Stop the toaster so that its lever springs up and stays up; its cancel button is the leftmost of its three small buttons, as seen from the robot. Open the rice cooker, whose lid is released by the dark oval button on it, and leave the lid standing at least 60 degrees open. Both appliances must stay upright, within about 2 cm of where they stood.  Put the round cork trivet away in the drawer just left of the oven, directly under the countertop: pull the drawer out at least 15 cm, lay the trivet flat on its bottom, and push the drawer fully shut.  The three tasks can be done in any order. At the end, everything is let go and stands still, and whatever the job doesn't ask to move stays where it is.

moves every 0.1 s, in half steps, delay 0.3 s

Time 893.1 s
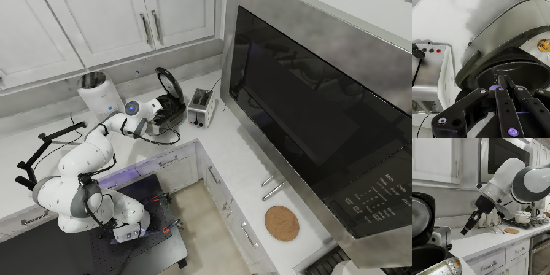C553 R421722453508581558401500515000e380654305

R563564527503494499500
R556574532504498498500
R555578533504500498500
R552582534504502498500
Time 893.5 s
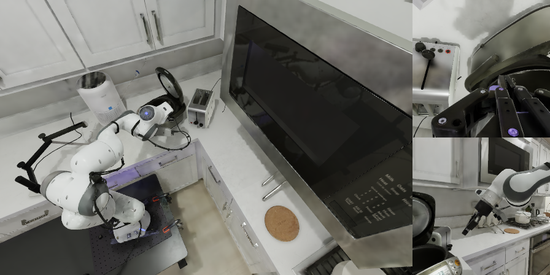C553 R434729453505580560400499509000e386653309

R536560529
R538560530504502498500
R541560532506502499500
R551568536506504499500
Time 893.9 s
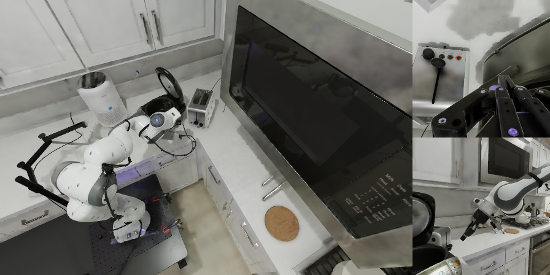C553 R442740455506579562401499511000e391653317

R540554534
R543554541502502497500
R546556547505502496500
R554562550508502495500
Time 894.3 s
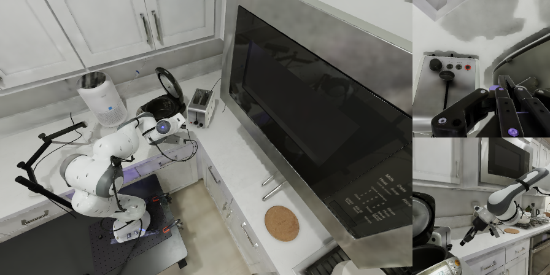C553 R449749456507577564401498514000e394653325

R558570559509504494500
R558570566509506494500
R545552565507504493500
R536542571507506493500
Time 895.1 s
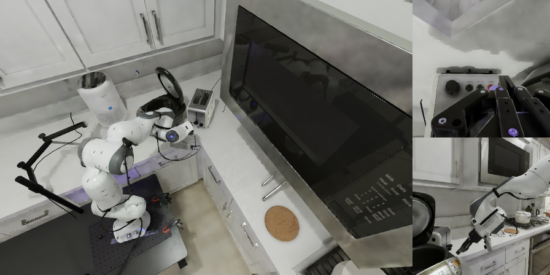C553 R460766463514571569402498521000e397658347

R513514555508502495500
R512512550506502494500
R511510547506502494500
R510506541505500496500
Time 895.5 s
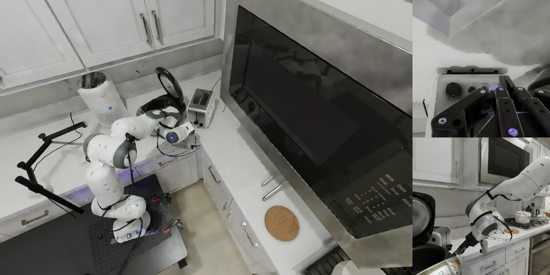C553 R462769468517568571403499525000e397660354

R510506541505500496500
R510506541505500496500
R506504539505500496500
R506502536
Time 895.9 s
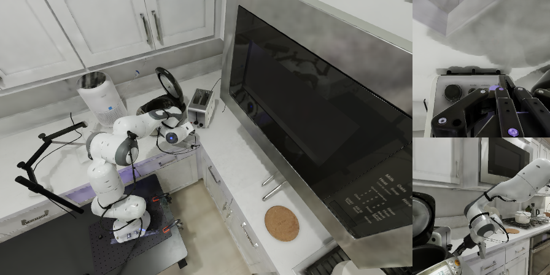C553 R462771471519566572404499526000e397662357

R503500533
R503498530
R501498529
R499498528
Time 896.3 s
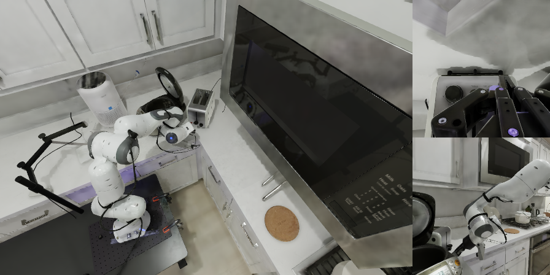C553 R463771472521566573404500528000e398663359

R500500523
R499502516
R501502510
R501500506
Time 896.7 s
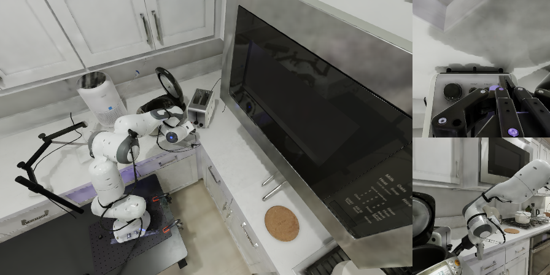C553 R463771474521565573404501527000e397664360

hold
hold
R498498496
R498498496
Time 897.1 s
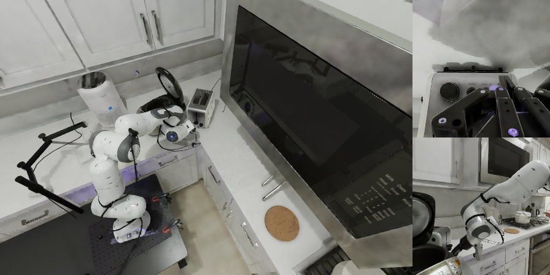C553 R464771476521565573404501527000e397665361

R498498496
R498498496
R498498496
R498498496
R498498496
R498498496
R498498496
R498498496
R498498496
R498498496
R498498496
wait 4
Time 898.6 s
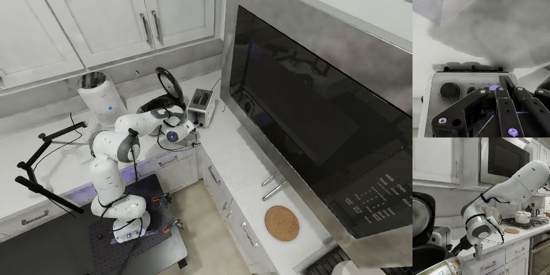C553 R464771476521565574404501527000e397664361

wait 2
R501500503
R503500507
R504500512
R506500518
R507500523
R509502527
R512502531
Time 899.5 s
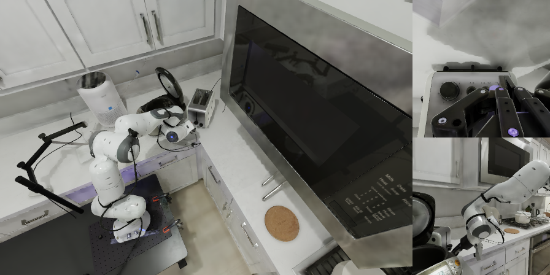C553 R463771476520564574404500526000e397664361

R513506532
R514510534
R516514535
R516516535
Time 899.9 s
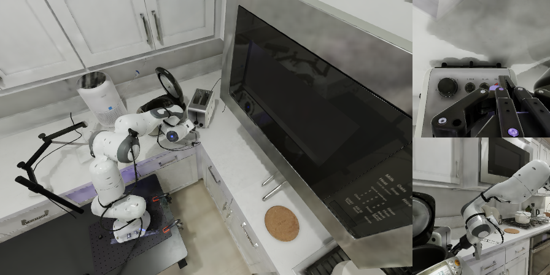C553 R463769477520563575403500526000e398664361

R517516537
R517514534
R514514530
R514514527
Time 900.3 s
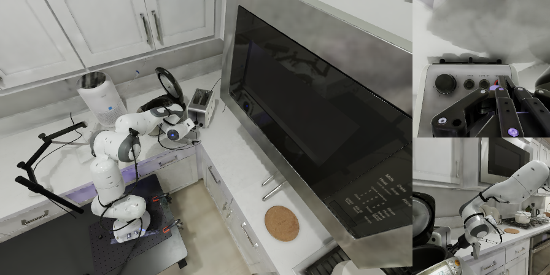C553 R464769480520563575403500525000e398665362

R513512524
R513512524
R500500500500500500500
hold
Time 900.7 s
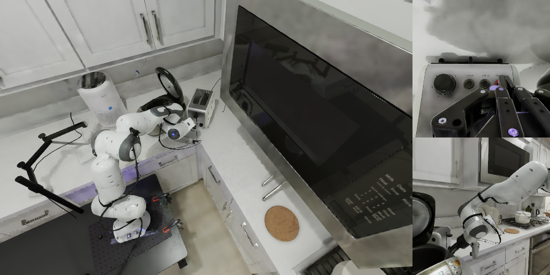C553 R464770481519564575403500525000e398666363

hold
hold
hold
hold
hold
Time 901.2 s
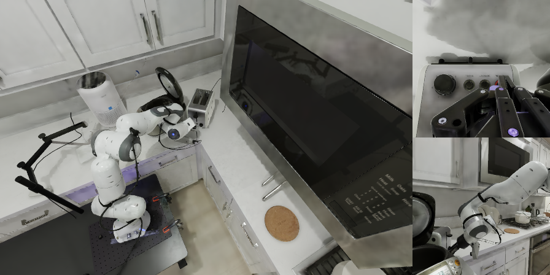C553 R464770480519564575403500525000e398666363

R498498492
R495496481
R490492452
R487486426
R498480407497500498500
R508476399
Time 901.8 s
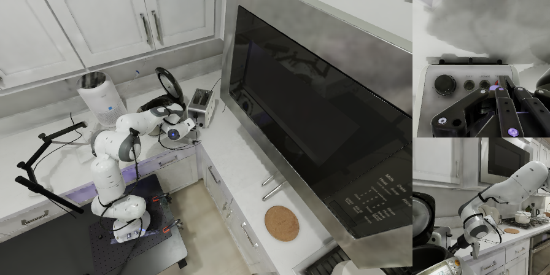C553 R464770479519564575403500525000e398665361

R514476408495498497500
R525478410493496496500
R536478412490496494500
R543480411489496495500
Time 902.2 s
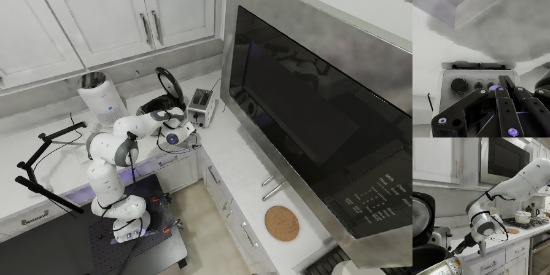C553 R466767465521565573403502526000e398660352

R532484433492498498500
R532486433492500498500
R535486432492500498500
R543484423489500498500
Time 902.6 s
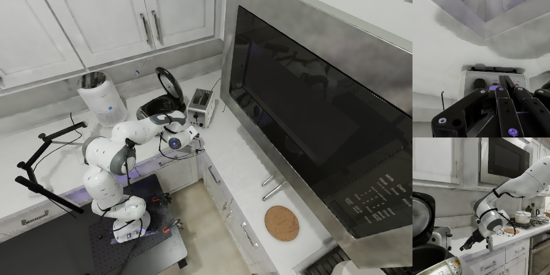C553 R472764454522567571403506524000e399657345

R536484438491500499500
R537482436492500498500
R539480432492500498500
R546480425492500498500
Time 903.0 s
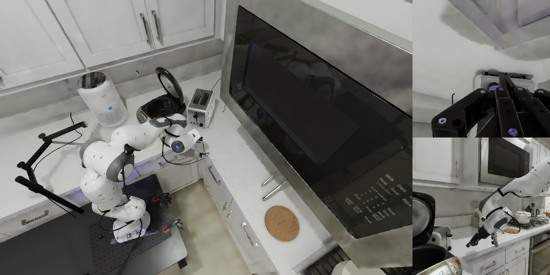C553 R478763445523569568403510523000e399656339

R537482440494500499500
R536480438494500499500
R540480435492500498500
R547478428492500498500
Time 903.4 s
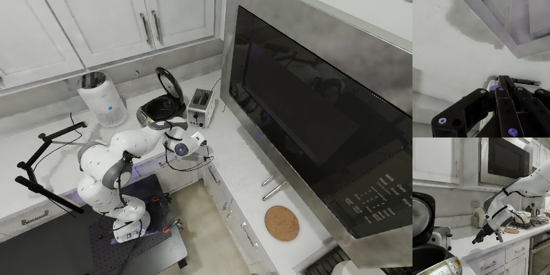C553 R485761435524572566403513522000e400654332

R537480440494502499500
R539480440494502499500
R541480436493502496500
R550480430493502496500
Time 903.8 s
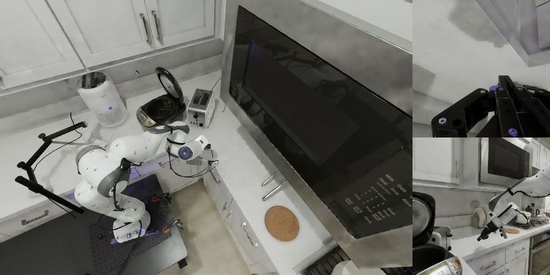C553 R491759425525574563403516520000e400654327

R540482442495504497500
R544484440494508499500
R548484438492510498500
R555486430492512498500
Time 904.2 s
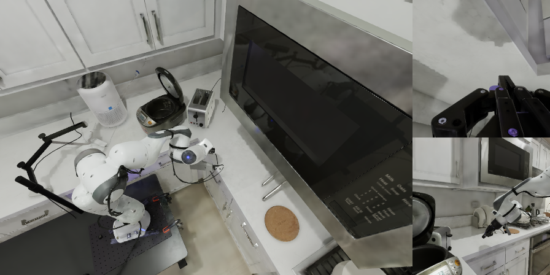C553 R498757415527575560404519520000e399653322

R545488446495510497500
R549490443495514497500
R552490438495516497500
R562490430493518496500
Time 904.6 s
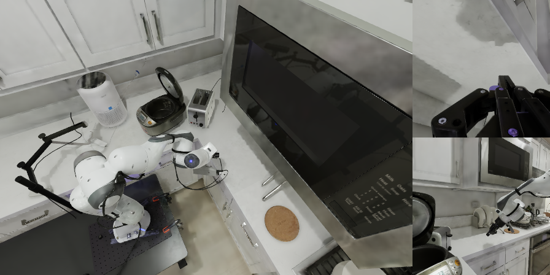C553 R505756405531577556405521523000e399653319

R552490443493516496500
R556488443493518496500
R561488439491520495500
R571488431493522493500
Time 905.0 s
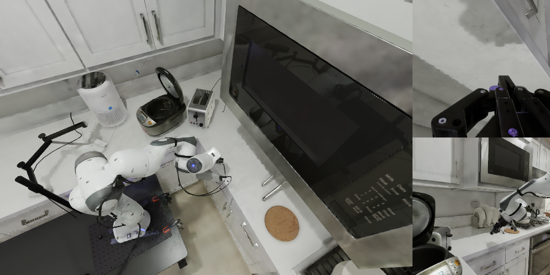C553 R511756396535578552407523528000e399653318

R562488444493520493500
R568488443493520493500
R574488440491520492500
R584488432489522491500
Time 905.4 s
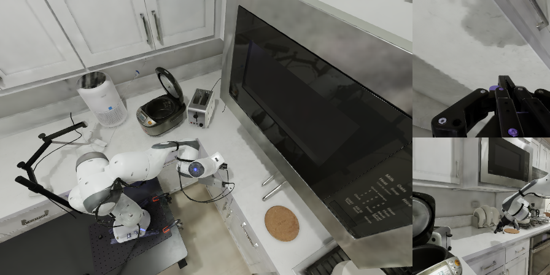C553 R517756386539579548409524534000e399653317

R574490444491520492500
R578492442491520492500
R582492440489522491500
R591492429487524490500
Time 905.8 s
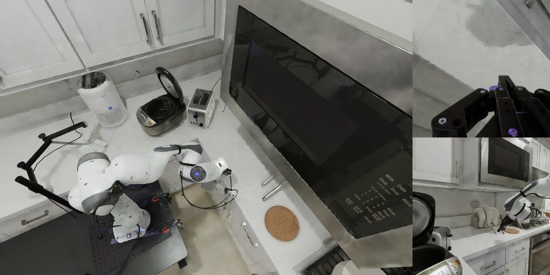C553 R523755377543579543412526539000e400653317

R579494443489520491500
R582494443489520491500
R584494439489520491500
R592494430487522490500
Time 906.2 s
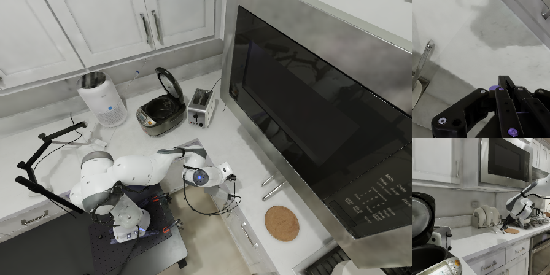C553 R530755368548579538416529545000e401654318

R581494444488520493500
R584496444488518493500
R589496442488516493500
R596498435489516491500
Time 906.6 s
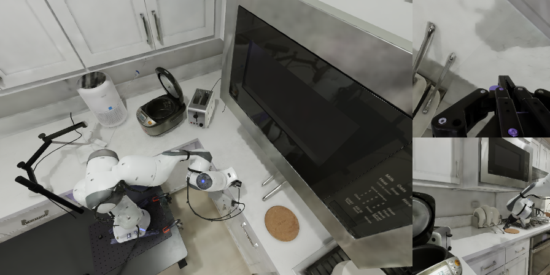C553 R538755358552580532420532550000e405654320

R584498448491514492500
R586502447490510494500
R591504448490508494500
R599506441490506494500
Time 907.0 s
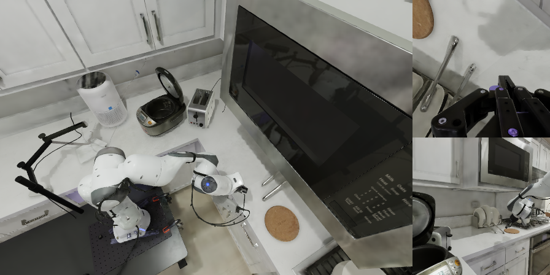C553 R546755349555579526424535554000e409656324

R587504455491506495500
R588506456491506495500
R591506455491504495500
R597508449491504495500
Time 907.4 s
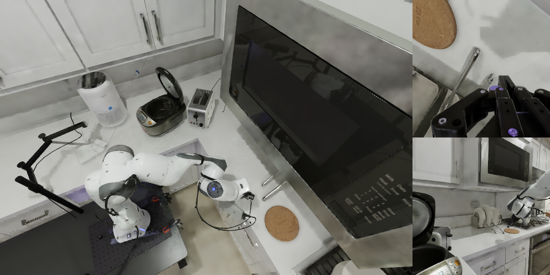C553 R554756340557579521426538556000e415658328

R584506458493504496500
R587508457491504495500
R591510455491504495500
R599510450491504495500
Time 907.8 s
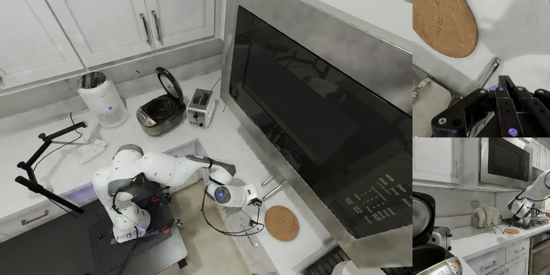C553 R563757332558579518428540556000e422661331

R585510461493504496500
R583510464494504494500
R577510470494504494500
R572508474494502494500
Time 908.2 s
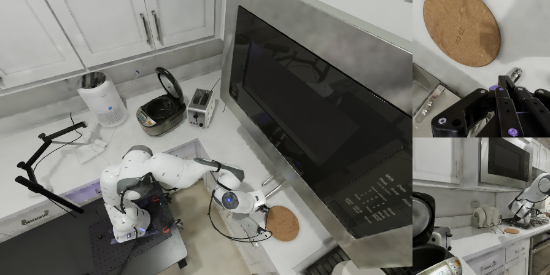C553 R571758323559579514429542557000e428665332

R567508478495502497500
R561508481
R555506487
R550506491498502496500
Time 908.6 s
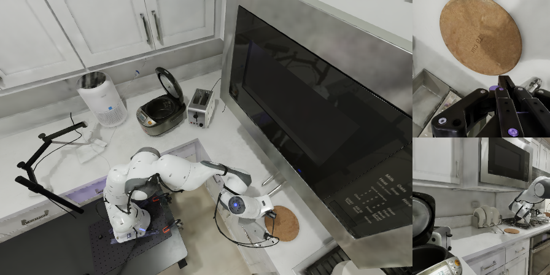C553 R578759318560579512431544557000e434668333

R545506495
R544506497
R543506498498502496500
R543504496
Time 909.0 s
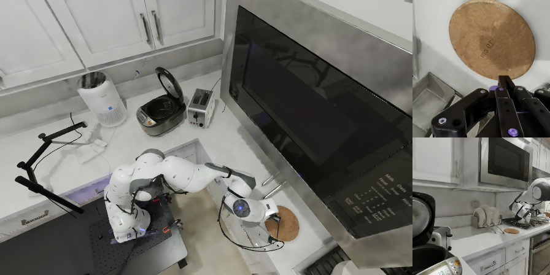C553 R582760314560579511431545557000e437671333

R538504500
R533504504
R528504508
R527504510
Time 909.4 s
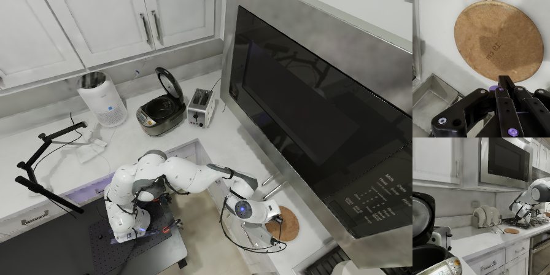C553 R584760312561579510432546557000e439673333

R523504509
R516504505
R509502501
hold
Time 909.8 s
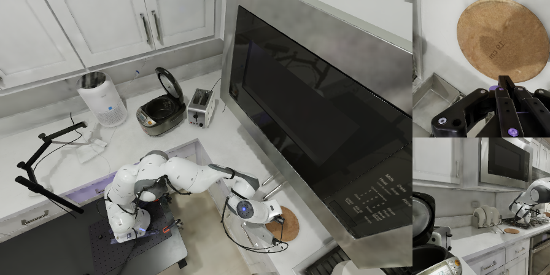C553 R586760314562578510432546557000e441674333

hold
R498496499
R496498500
R496498500
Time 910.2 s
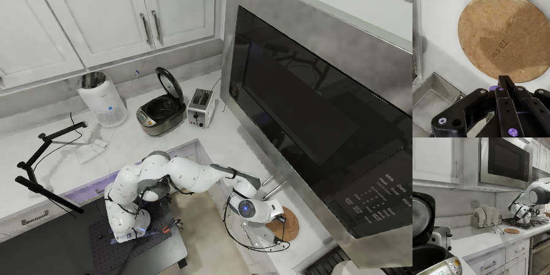C553 R588761314562578509432547557000e442675334

R494498501
R494498501
R494500501
R494498501
R494498501
R496498500
R496500500
R496498500
R496498500
R496500500
R496500500
R496500500
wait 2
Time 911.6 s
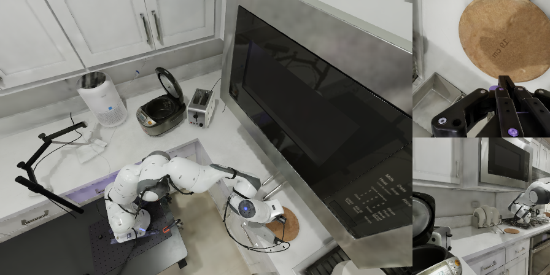C553 R588760314562578509433546557000e442675333

hold
hold
hold
R511506505496502500500
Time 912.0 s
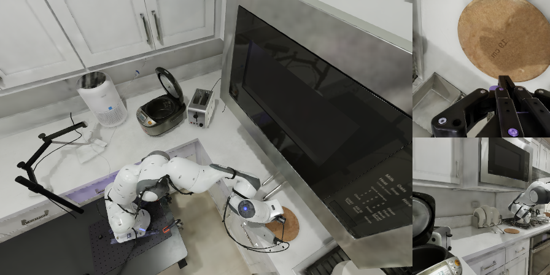C553 R587760314562578510433546558000e442675334

R521510511493504503500
R545522523490508505500
R569532533486514508500
R574534529484514507500
R586542532481514507500
R594546534480514509500
R590540529482514510500
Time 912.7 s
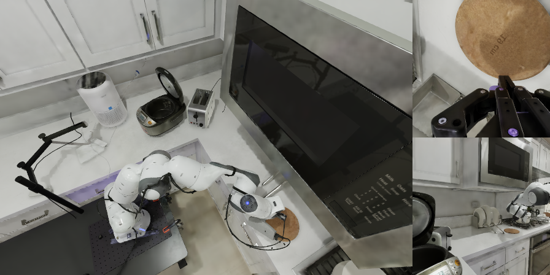C553 R591762318560580504434546559000e444679337

R595540533480514509500
R599542537479516511500
R592540538480514509500
R590546541479512508500
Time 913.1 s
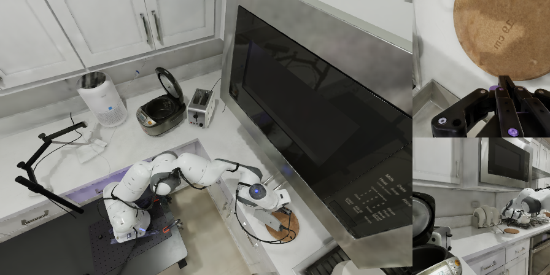C553 R600767322556582495436547561000e451690343

R589552543479512508500
R571558534481508507500
R554560526485504505500
R536562522489500503500
